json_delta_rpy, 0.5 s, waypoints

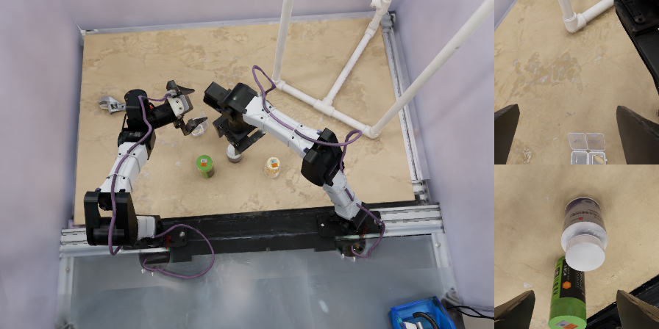R 255 49 132, 2 1 -100, -80 -60 -2, 70. L 357 140 192, 43 -88 -23, -90 -38 -23, 86. Camera -123 19 1215, 27 -1 -96, -6 -100 -1

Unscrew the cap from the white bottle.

{"right": {"position": {"x": -4.0, "y": -4.6, "z": -0.9}, "rotation": {"roll": -1.4, "pitch": 1.3, "yaw": -0.7}, "grip": 0.79}, "left": {"position": {"x": 0.1, "y": 0.0, "z": -1.0}, "rotation": {"roll": 0.1, "pitch": 0.5, "yaw": -0.1}, "grip": 1.00}}
